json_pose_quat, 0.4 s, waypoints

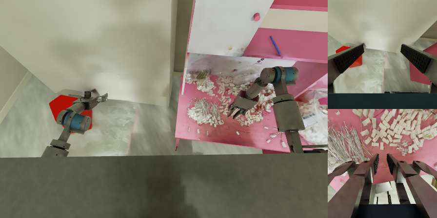R 431 -379 66, 0 0 -100, -38 -93 0, 22. L 566 396 104, 73 1 -69, 2 -100 0, 92. Base. Camera 59 1 886, 46 1 -89, -1 -100 -2
{"right": {"position": [0.431, -0.379, 0.066], "rotation": [0.000, -0.981, 0.193, 0.000], "gripper": 0.022}, "left": {"position": [0.566, 0.396, 0.104], "rotation": [0.005, -0.918, -0.007, -0.397], "gripper": 0.092}, "base": [0.000, 0.000, 0.000]}

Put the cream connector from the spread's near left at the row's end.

{"right": {"position": [0.446, -0.381, 0.018], "rotation": [0.002, -0.981, 0.194, 0.001], "gripper": 0.024}}
